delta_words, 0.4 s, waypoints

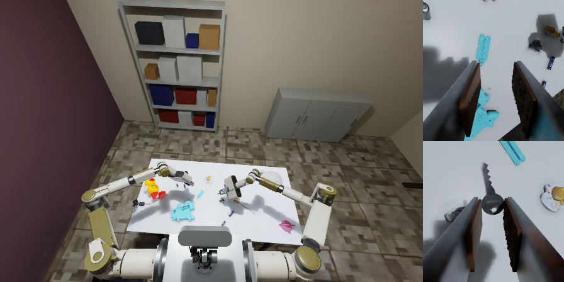R 105 1206 535, -50 86 11, -27 -28 92, 18. L -119 1142 567, 52 85 2, 81 -49 -33, 27. Camera 1317, 2 76 65, 100 -2 0

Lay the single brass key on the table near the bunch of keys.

R left 113 up 15 away 5 tipnear 14 cw 19 tipleft 10 close 5 L right 17 down 7 near 17 tipnear 14 ccw 6 tipright 17 close 1
